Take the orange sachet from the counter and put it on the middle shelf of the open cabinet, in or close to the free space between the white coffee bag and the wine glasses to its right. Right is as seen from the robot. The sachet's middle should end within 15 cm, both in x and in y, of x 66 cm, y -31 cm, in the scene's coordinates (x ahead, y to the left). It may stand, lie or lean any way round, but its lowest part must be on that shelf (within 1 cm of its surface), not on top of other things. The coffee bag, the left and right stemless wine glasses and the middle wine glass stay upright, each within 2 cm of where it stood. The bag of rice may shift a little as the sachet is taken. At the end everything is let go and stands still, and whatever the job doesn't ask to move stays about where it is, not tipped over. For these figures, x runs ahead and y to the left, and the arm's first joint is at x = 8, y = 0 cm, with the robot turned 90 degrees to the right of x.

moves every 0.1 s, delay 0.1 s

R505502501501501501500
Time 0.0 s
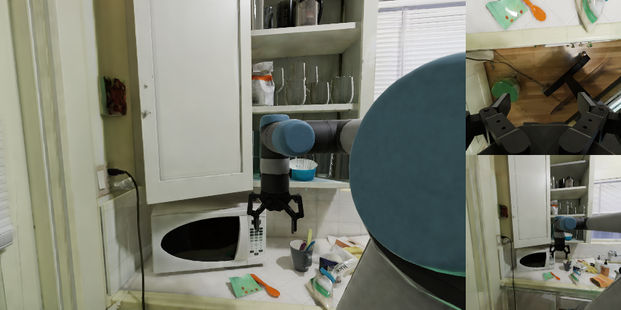C506 R530570406500600498598499481085

R511504502502502502500
R525509504504506504500
R535513505505508506500
R550519507507511509500
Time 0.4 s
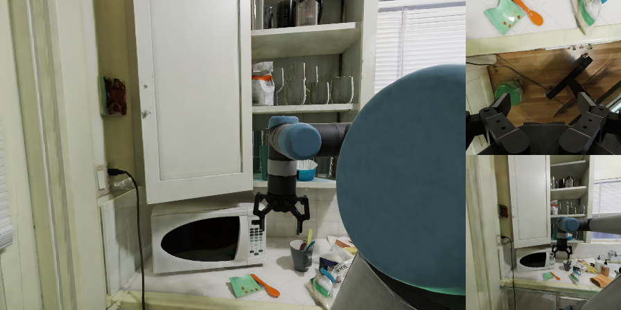C506 R536571407497600502597504476085

R559523508508513510500
R567525509509515511500
R568526510509515512500
R569526510510515512500
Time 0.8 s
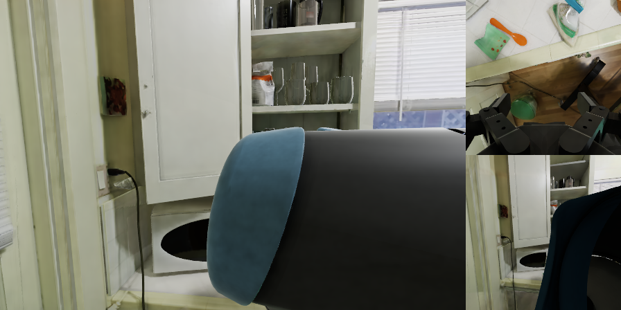C506 R558579411485598514590519462085

R569527510510515512500
R569526510510516512500
R569526511510516513500
R569526511510516513500
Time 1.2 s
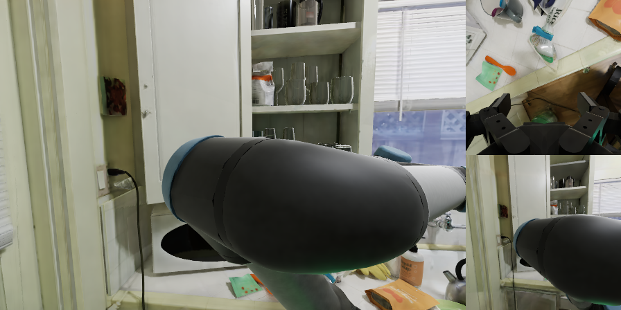C506 R584588416475592530577538449085

R569527510510515513500
R568527510510515512500
R568527510510515513500
R568527511510515513500
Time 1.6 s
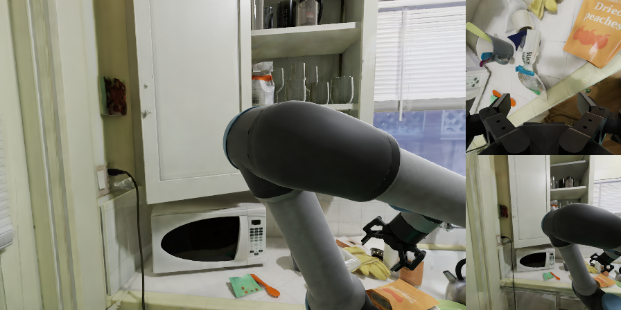C506 R610596420469582547558556441085

R568527511510515513500
R564527510509514511500
R560528508508513510500
R549530506506510508500
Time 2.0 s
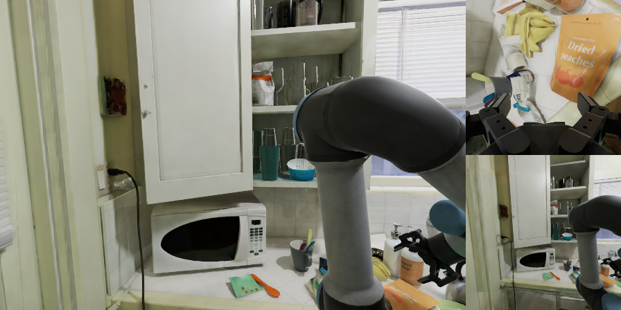C506 R635606425467571563538571440085

R541532504505508507500
R528534501503504504500
R522535499502502502500
R514530498
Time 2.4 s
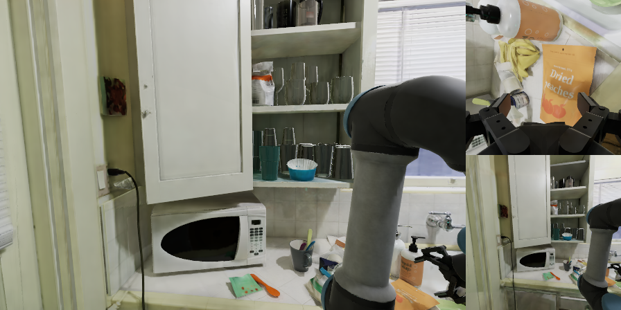C506 R649618426468564570527576442085

R511526498
R507517498
R504513499
R502506499
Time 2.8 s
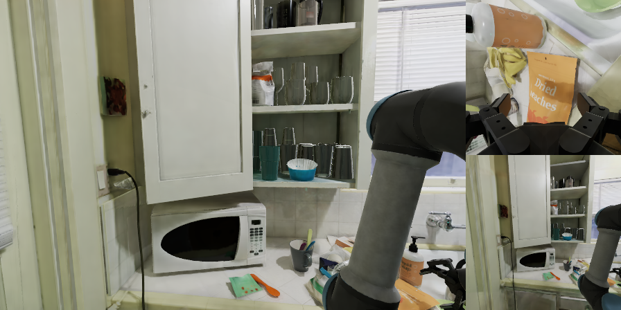C506 R653626426468564570527577442085

R500504500
hold
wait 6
R500503502
R501506504
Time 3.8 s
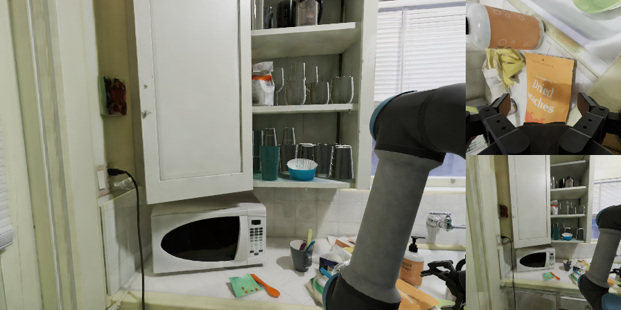C506 R653627426468564570527577442085

R502512508499498500500
R503515510
R503514510499497500500
R503511509
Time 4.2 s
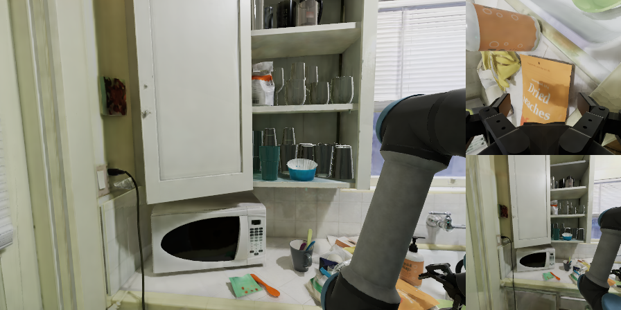C506 R654632428467565569528576442085

R502506507
R500505506
R499502506
R498501508501500500500
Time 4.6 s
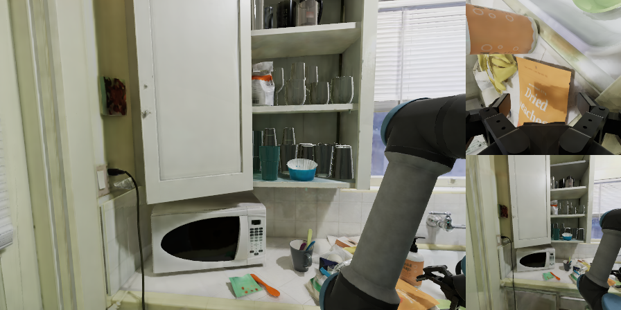C506 R654634431466565568528576442085

R497499510503500501500
R496499512505500502500
R498497512506501503500
R500496511507501503500
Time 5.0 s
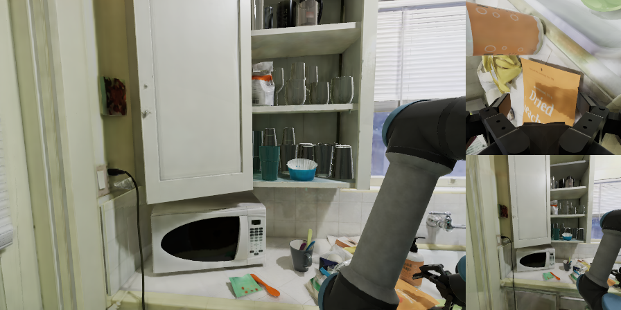C506 R653634434465561571527579445085

R502491507511500505500
R502488504515499506500
R503488502513498505500
R502492501510498504500
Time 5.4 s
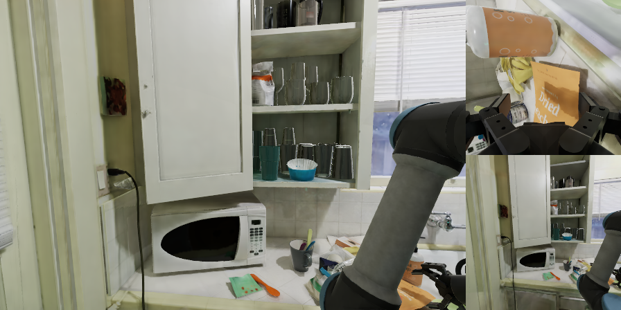C506 R652631436461548578521588457085

R503498499504498502464
R505501498502498500464
R506503497500497499460
R505503497501496499460
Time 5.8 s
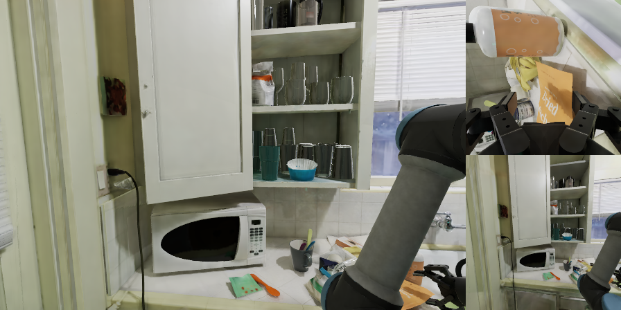C506 R653631436457542580520591462062

R504503497500497500460
R504502498500498500460
R503501499500499500470
R503500500500500499485
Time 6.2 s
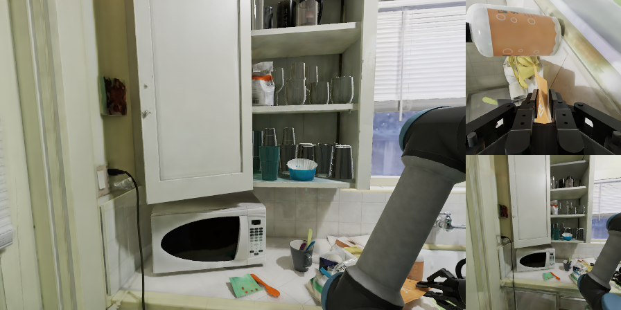C506 R654632435454542578521591463012

R502500500500500499491
R501499500500500500491
R501499500500500500491
hold
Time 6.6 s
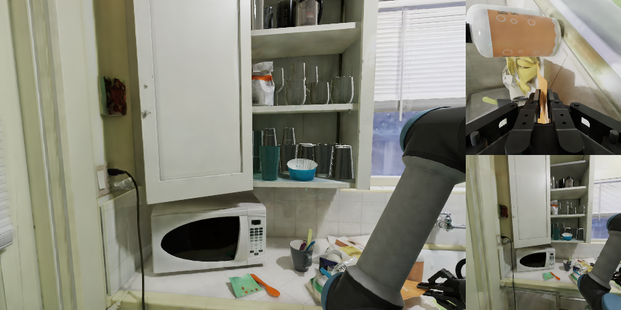C506 R654632435454542578521591464009

hold
hold
hold
hold
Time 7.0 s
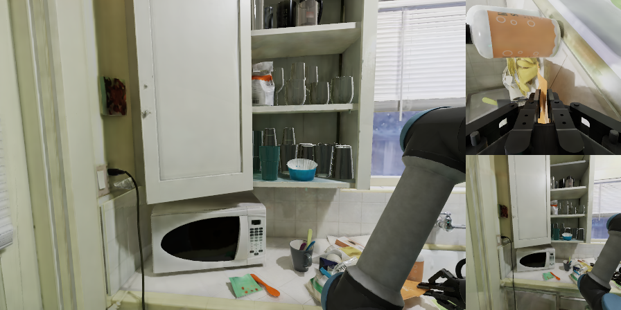C506 R655632435454542578521591463008

hold
R500499498
R500499497
R501495495
R501492494
R502483492
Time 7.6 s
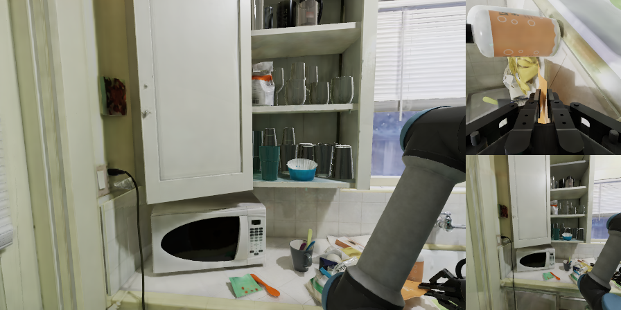C506 R655631434454542578521591463008

R502477491
R502465491
R501459492501500499492
R499448495501500496492
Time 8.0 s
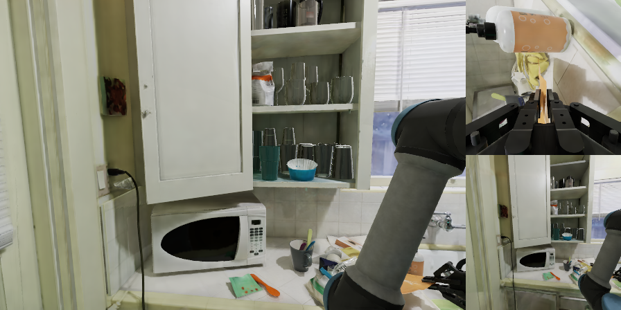C506 R655621431454542578521591463008

R496443497501500494492
R492436499501500491492
R490435499502500490492
R486432501503500487492
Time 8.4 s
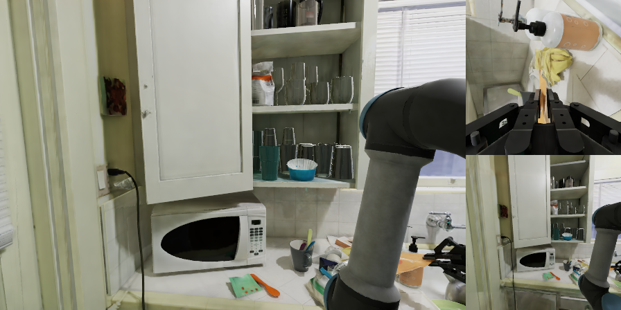C506 R652600430457544579527589465008

R484431501504500485492
R485427501504501483492
R483428502504501483492
R480430503504500483492
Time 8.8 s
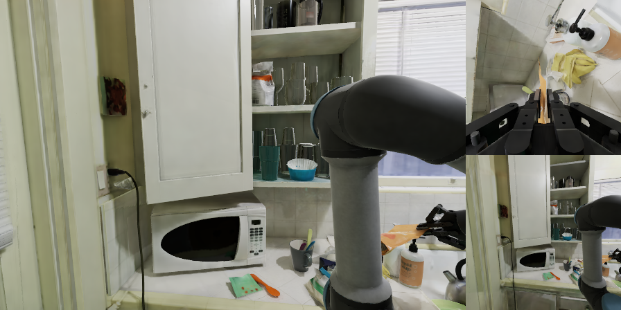C506 R646576430466547581543585469008

R477431503504500483492
R472433504503500484492
R469434504503500484492
R466435505504500485492
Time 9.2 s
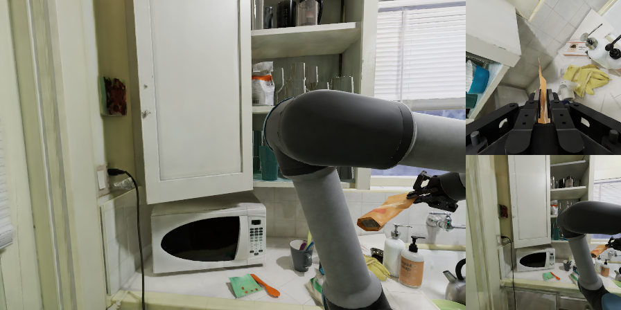C506 R637551431476550583559575472008

R464436505504500485492
R461437506504500485492
R460438506503500485492
R460439506503500485492
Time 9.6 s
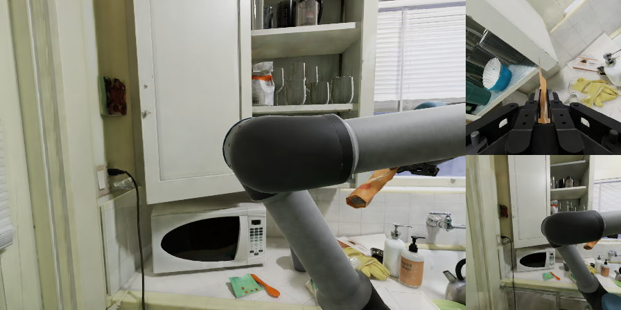C506 R623528433486549586573564475008

R461438506503500485492
R460438506504500485492
R460438506504500486492
R460439506504500486492
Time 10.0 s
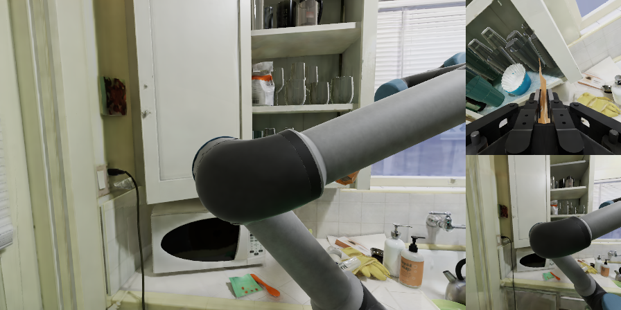C506 R609506434495547588584550478008

R460438505503500485492
R459438505503500485492
R459438505503500485492
R459439507504500485492
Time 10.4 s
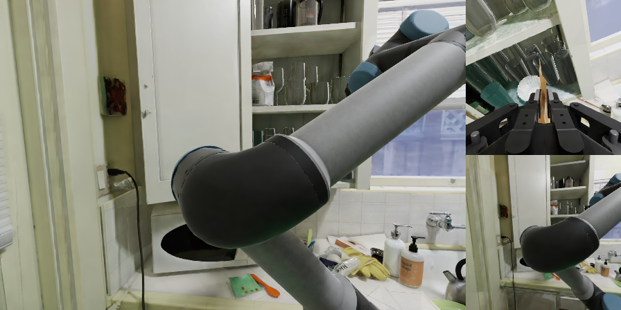C506 R594484436504544590592535479008

R459440508504500484492
R458441509504500484492
R458442509504500483493
R458443510504500483493
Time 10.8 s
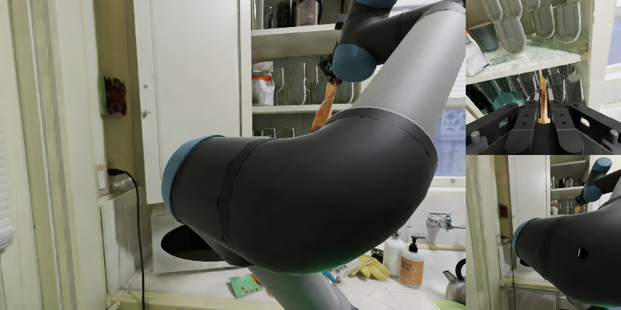C506 R578462438513537592597516480008

R457443512504500482493
R460448512504500484493
R463453511504500485493
R471463509503500488493
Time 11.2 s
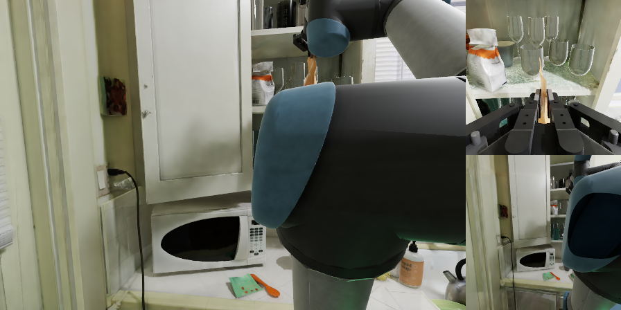C506 R563441442520528594598496480008

R475469508502500489493
R483479506501500493493
R488485505501500495493
R495493503
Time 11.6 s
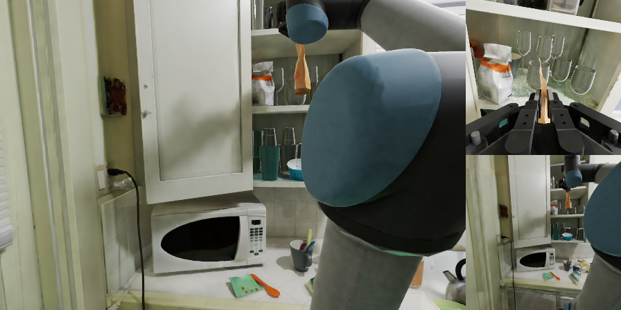C506 R555431444523523594597484480008

R498497502
hold
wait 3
R501500503500498500493
R502501505501497500493
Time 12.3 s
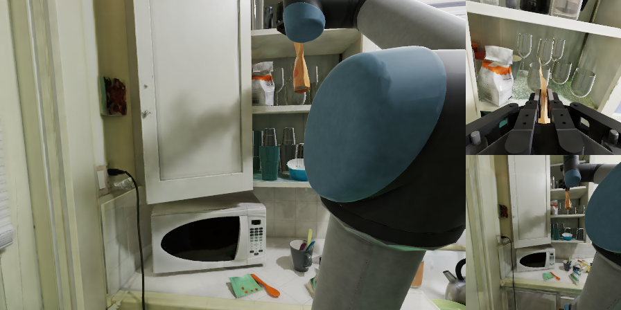C506 R554430444524522595596483480008

R505502511502492501493
R508503515502489501493
R512503520503485501493
R513504522503484500493
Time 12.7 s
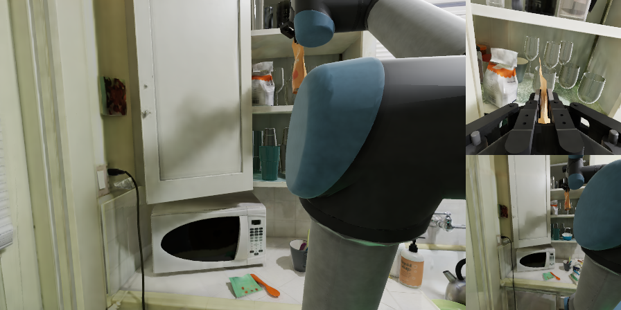C506 R556430449513521597598484490008

R514505523504482500493
R513505524504482500493
R513505524504482501493
R514506525503483501493
